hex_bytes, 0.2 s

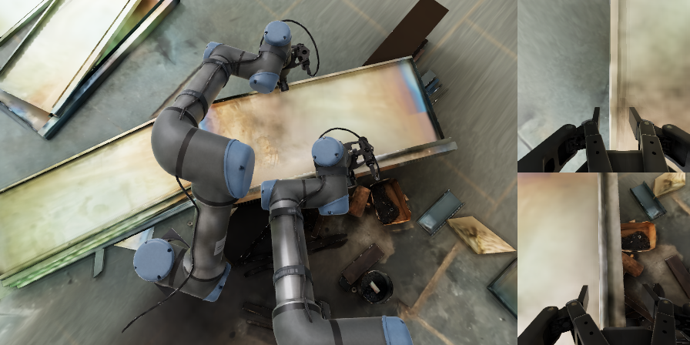R 294 1192 337, 41 91 11, 25 1 -97, 71. L 82 1250 664, 9 100 2, 25 -1 -97, 40. Camera 1511, 0 97 26, 100 0 0

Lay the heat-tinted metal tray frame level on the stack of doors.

8328007958008008003228007FE7AB81A8078038B0
